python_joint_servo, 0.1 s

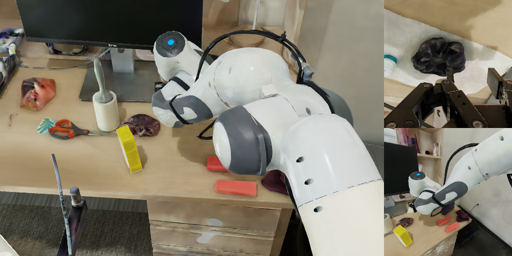R joints 10 64 2 -64 -32 152 42, 852 159 73, 48 -12 -87, 10 99 -9, 47. Camera -137 266 936, 70 -10 -71, -14 -99 0
arm.servo_j([0.182, 1.114, 0.040, -1.113, -0.556, 2.651, 0.727])
arm.gripper.move(0.047)

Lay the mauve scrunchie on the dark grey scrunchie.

arm.servo_j([0.035, 1.102, 0.336, -1.137, -0.491, 2.550, 0.197])
arm.gripper.move(0.046)
